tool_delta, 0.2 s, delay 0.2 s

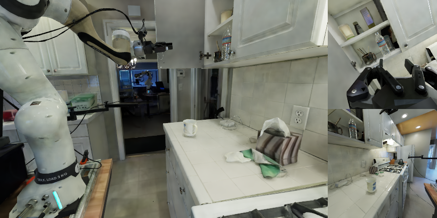R 51 -191 850, 100 -2 -5, -3 45 -89, 61. Camera 382, -1 22 98, 100 4 0

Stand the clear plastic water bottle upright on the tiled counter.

R495491626508495469521
